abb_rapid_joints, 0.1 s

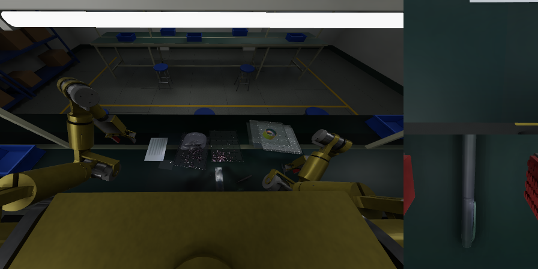R joints -77 99 -56 108 -17 -114 -32, 288 -600 66, -1 -1 -100, 12 99 -1, 54. L joints -121 -83 109 -117 -25 143 -32, 406 435 267, 0 2 -100, -2 -100 -2, 83. Torso joints 348. Base. Camera 63 1 836, 56 -1 -83, -1 -100 0
T_ROB_R: MoveAbsJ [-76.6,99.2,-56.4,108.5,-16.9,-114.0,-31.9], vmax, fine, tool0;
T_ROB_R: g_MoveTo 54.0;
T_ROB_L: MoveAbsJ [-121.3,-83.1,109.1,-117.2,-24.7,143.3,-32.4], vmax, fine, tool0;
T_ROB_L: g_MoveTo 83.0;
Set_torso [348.0];
Set_base [0.0,0.0,0.0];

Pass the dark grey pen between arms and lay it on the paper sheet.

T_ROB_R: MoveAbsJ [-77.0,99.3,-55.8,108.6,-16.8,-114.0,-31.8], vmax, fine, tool0;
T_ROB_R: g_MoveTo 55.8;
